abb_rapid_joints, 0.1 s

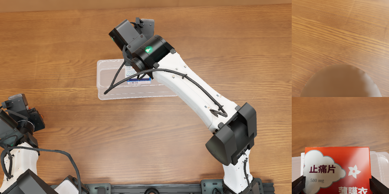R joints 41 119 115 -61 22 40, 423 26 214, 57 -1 -82, -4 -100 -2, 66. L joints 41 76 26 4 16 17, 276 426 81, 69 22 -69, 31 -95 0, 28. Camera 30 31 907, 33 -1 -94, -3 -100 0
T_ROB_R: MoveAbsJ [40.8,118.9,115.3,-61.1,22.2,40.1], vmax, fine, tool0;
T_ROB_R: g_MoveTo 65.7;
T_ROB_L: MoveAbsJ [41.5,75.8,26.1,3.9,16.3,16.7], vmax, fine, tool0;
T_ROB_L: g_MoveTo 27.9;

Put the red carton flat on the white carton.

T_ROB_R: MoveAbsJ [42.9,119.6,115.5,-59.5,21.4,38.7], vmax, fine, tool0;
T_ROB_R: g_MoveTo 63.9;
T_ROB_L: g_MoveTo 24.9;
